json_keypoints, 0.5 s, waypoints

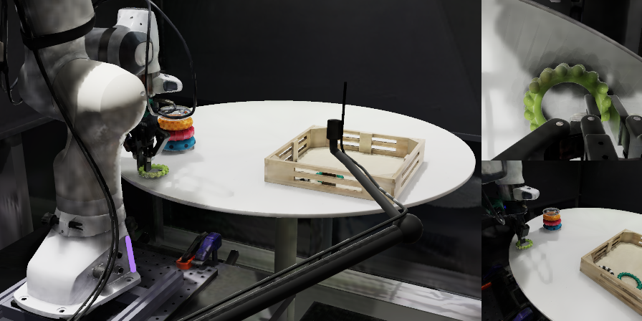R 327 115 15, 0 0 -100, 0 100 0, 14. Camera -813 -697 503, 85 42 -32, 45 -89 0
{"arm": {"points": [328.1, 114.3, 134.6, 327.5, 97.4, 14.6, 327.5, 131.7, 14.7]}}

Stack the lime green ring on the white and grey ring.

{"arm": {"points": [336.6, 116.6, 217.3, 336.0, 106.7, 97.2, 335.9, 126.8, 97.3]}}
